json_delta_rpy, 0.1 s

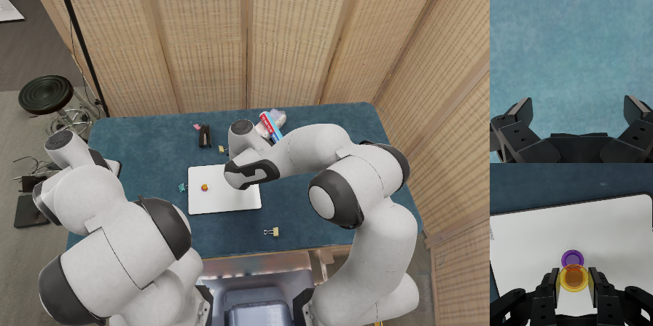R 464 63 78, 0 0 -100, -100 0 0, 27. L 319 507 198, 0 0 -100, -100 1 0, 85. Camera -97 45 1128, 51 0 -86, 2 -100 1

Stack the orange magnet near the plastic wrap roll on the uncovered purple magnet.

{"right": {"position": {"x": -0.3, "y": 0.3, "z": -3.4}, "grip": 0.00}}
